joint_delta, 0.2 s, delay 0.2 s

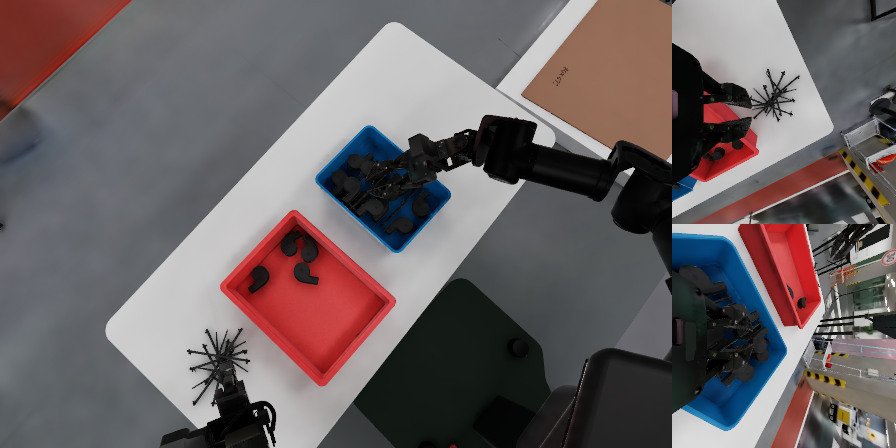R joints -32 -46 40 -82 -35 20 33, 574 -187 79, 51 65 -57, 79 -62 -1, 25. L joints -14 37 3 -103 125 26 80, 519 348 147, 49 -6 -87, 73 -51 45, 19. Camera 401 112 1098, 16 -16 -97, -75 -66 -2

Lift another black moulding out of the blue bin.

R499500500501500500501499 L493544481462543452514501
